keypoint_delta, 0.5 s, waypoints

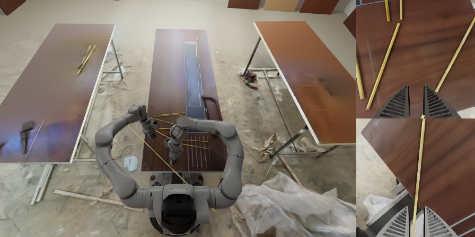R -6 1288 501, -6 98 -20, 63 20 75, 26. L -167 1297 714, 22 97 -10, -23 -5 -97, 27. Camera 1380, 1 82 57, 100 -2 0

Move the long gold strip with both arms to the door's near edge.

R487541466475509563486495568 L474528474468503500497501488
